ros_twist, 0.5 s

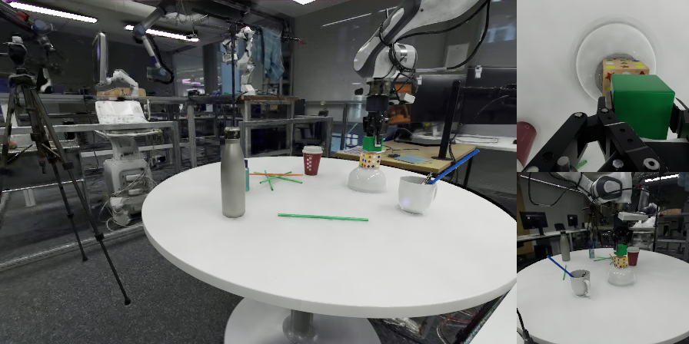R 636 -245 177, -2 0 -100, -90 44 2, 50. Camera 85 620 312, 81 -52 -26, -54 -84 1

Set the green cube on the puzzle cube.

twist: {linear: {x: 0.000, y: 0.000, z: -0.010}, angular: {x: 0.00, y: 0.00, z: 0.00}}
gripper: {position: 0.011}
